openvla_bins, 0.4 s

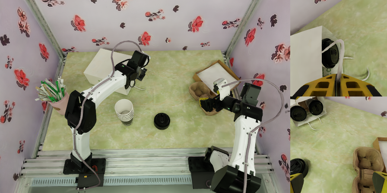R 290 -6 837, -49 -33 81, 82 -49 30, 83. L -39 -148 984, 9 -25 96, 85 52 6, 4. Camera 965, 0 -51 -86

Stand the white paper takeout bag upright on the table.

128 128 128 128 128 128 227 120 120 105 122 130 108 0
